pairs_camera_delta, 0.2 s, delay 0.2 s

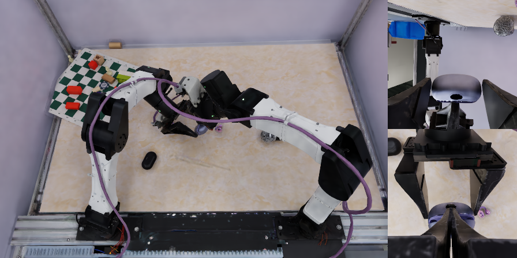R 15 -28 916, -57 5 82, 49 -78 39, 0. L 12 -9 955, 72 63 29, 46 -74 49, 65. Camera 960, -4 -47 -88

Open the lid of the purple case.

R: position x=+16 y=+5 z=-10 rotation rx=-1.6 ry=+1.7 rz=-0.6 | L: position x=-2 y=-2 z=-1 rotation rx=+0.1 ry=-0.2 rz=-0.1 grip=-41
